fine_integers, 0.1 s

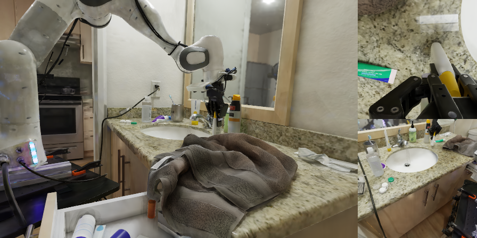R 454 549 74, 8 13 -99, -86 50 -1, 22. Camera 813 -241 205, -57 81 -14, 81 58 4
45376,54924,7363,-14984,26024,1029,2153

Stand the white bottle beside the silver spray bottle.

45936,55550,6648,-14904,25921,1251,3
